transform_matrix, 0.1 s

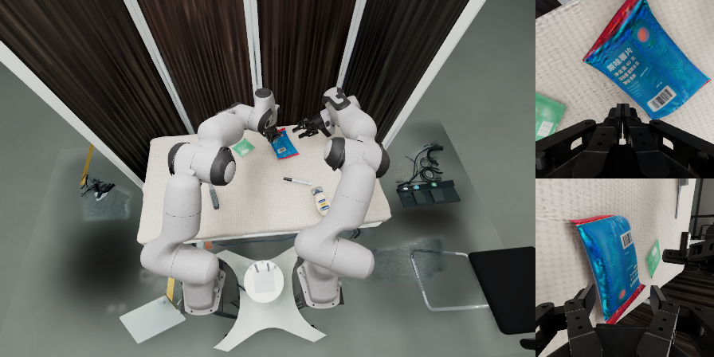R 681 -223 90, -8 83 -56, -5 56 83, 59. L 644 -77 99, 0 -8 -100, -41 -91 7, 2. Camera -180 -47 1235, 47 0 -89, -5 -100 -2
right matrix: -0.995 -0.051 -0.084 0.681 -0.098 0.556 0.825 -0.223 0.005 0.830 -0.558 0.090; gripper: 0.059
left matrix: 0.912 -0.409 -0.002 0.644 -0.408 -0.909 -0.081 -0.077 0.031 0.075 -0.997 0.099; gripper: 0.002

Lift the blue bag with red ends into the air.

right matrix: -0.994 -0.058 -0.091 0.681 -0.108 0.555 0.825 -0.214 0.003 0.830 -0.558 0.064
left matrix: 0.916 -0.401 0.008 0.645 -0.399 -0.913 -0.086 -0.085 0.042 0.076 -0.996 0.066; gripper: 0.000
